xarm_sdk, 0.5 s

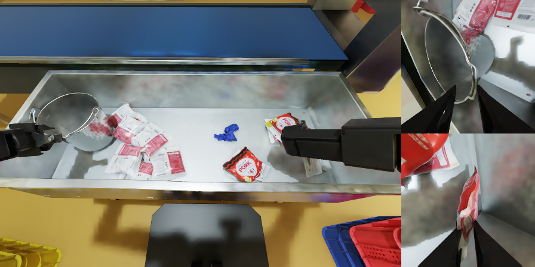R 459 -412 92, -16 -65 -74, -24 -70 67, 18. L 478 562 213, 64 7 -76, -76 -5 -65, 40. Base. Camera 217 25 682, 50 1 -87, 1 -100 -1
right.set_servo_cartesian([459.4, -412.1, 92.0, 137.7, -2.5, -16.6])
right.set_gripper_position(149)
left.set_servo_cartesian([478.1, 562.0, 213.2, -139.8, 0.9, -85.2])
left.set_gripper_position(338)
base.move(0.0, 0.0, 0.0)

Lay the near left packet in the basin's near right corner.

right.set_servo_cartesian([442.6, -408.4, 76.3, 137.6, 0.2, -15.7])
right.set_gripper_position(424)
left.set_servo_cartesian([479.0, 564.7, 197.6, -140.8, 0.8, -84.7])
left.set_gripper_position(340)
